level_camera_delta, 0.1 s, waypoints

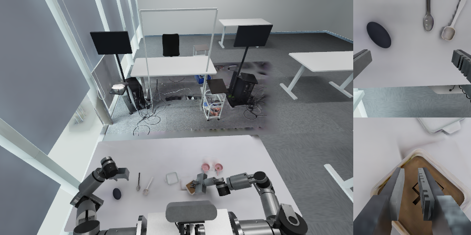R 109 1250 436, -60 79 14, 23 0 97, 13. L -409 1083 424, 3 100 2, 100 -3 3, 78. Camera 1345, -1 72 70, 100 1 0

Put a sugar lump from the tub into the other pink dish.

R501501502500500500499 L500500500500500500500
